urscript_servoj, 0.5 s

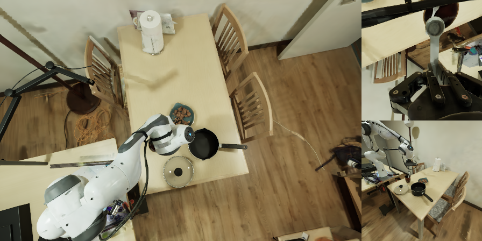R joints -21 17 42 -118 18 104 -131, 399 256 273, -55 30 -78, -54 -84 6, 18. Camera 509 37 1368, 7 22 -97, 96 -27 1
servoj([-0.3699, 0.3027, 0.7384, -2.0566, 0.3170, 1.8227, -2.2923])
rq_move(203)

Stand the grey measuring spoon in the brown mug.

servoj([-0.4319, 0.6085, 0.6748, -1.8462, 0.3137, 1.5114, -2.4518])
rq_move(254)
